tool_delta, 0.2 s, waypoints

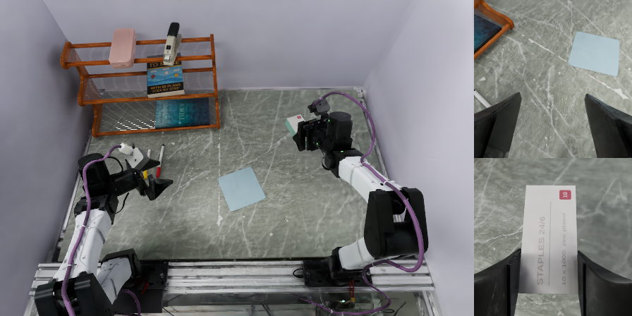R 232 807 564, -34 47 82, 93 1 37, 54. L -218 775 403, 77 24 59, 61 0 -79, 77. Camera 952, 1 86 50, 100 -1 0

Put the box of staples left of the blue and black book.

R511442496529505483459 L522540514472504505507
